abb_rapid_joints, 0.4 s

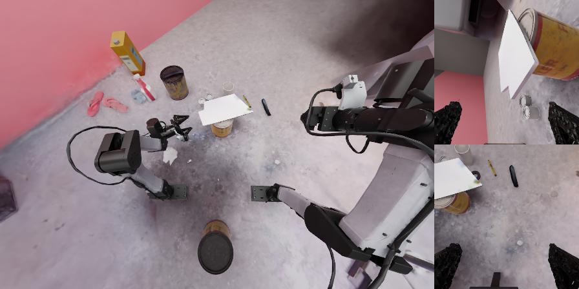R joints -13 78 110 -90 -6 -12, 270 -322 541, 54 -1 -84, 0 -100 1, 93. L joints 9 112 34 52 60 97, 387 187 260, 57 -80 -21, -34 0 -94, 92. Camera 64 0 907, 29 2 -96, 2 -100 -2
T_ROB_R: MoveAbsJ [-13.5,78.4,110.3,-89.6,-6.2,-12.1], vmax, fine, tool0;
T_ROB_R: g_MoveTo 93.4;
T_ROB_L: MoveAbsJ [8.6,112.0,34.2,52.2,60.4,97.1], vmax, fine, tool0;
T_ROB_L: g_MoveTo 92.3;

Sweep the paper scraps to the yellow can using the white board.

T_ROB_R: g_MoveTo 94.0;
T_ROB_L: MoveAbsJ [7.0,127.6,39.0,67.2,71.9,110.8], vmax, fine, tool0;
T_ROB_L: g_MoveTo 93.6;
